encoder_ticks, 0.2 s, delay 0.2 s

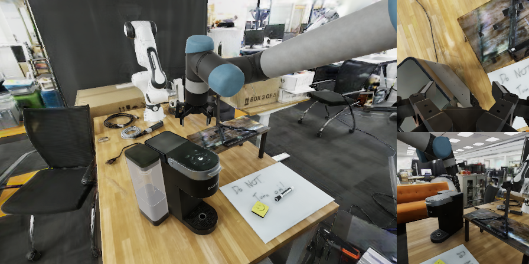R joints -188 -73 94 -128 -94 25, 665 28 359, 26 -10 -96, -54 -84 -6, 85. Camera 156 415 682, 68 -54 -49, -63 -77 -3
-90,1221,3123,593,983,2330,85

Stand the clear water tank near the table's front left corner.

-9,1380,2848,790,999,2208,85
